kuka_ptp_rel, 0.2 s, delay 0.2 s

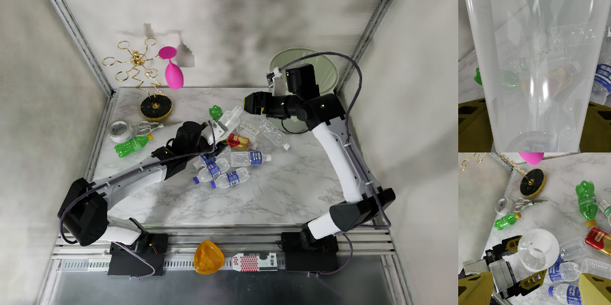R joints 24 86 102 -57 -25 24, 337 -90 369, 47 65 -59, 32 -75 -57, 62. L joints -40 81 53 0 -1 16, 336 20 216, 68 -57 -46, -71 -66 -25, 57. Camera -166 -6 965, 50 -1 -87, -1 -100 1

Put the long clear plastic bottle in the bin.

R: GRIP(61.5)
L: PTP_REL {A1 0.11, A2 -0.11, A3 -0.11, A4 0.06, A5 0.27, A6 0.30}
L: GRIP(46.9)
